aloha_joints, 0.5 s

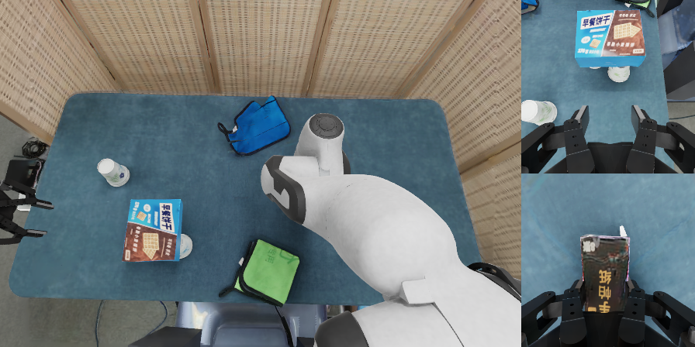R joints 27 27 -14 -123 12 148 -17, 557 -122 56, 1 0 -100, -40 -92 0, 40. L joints 14 -6 31 -133 -20 106 95, 345 480 244, 3 -50 -87, -100 -7 1, 50. Camera 251 -3 873, 36 1 -93, 8 -100 2
[0.249, -0.097, 0.534, -2.314, -0.356, 1.854, 1.654, 0.59, 0.470, 0.470, -0.239, -2.138, 0.209, 2.590, -0.289, 0.48]

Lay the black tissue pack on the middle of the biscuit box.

[0.249, -0.097, 0.534, -2.314, -0.356, 1.854, 1.654, 0.59, 0.482, 0.458, -0.246, -2.156, 0.202, 2.594, -0.275, 0.29]
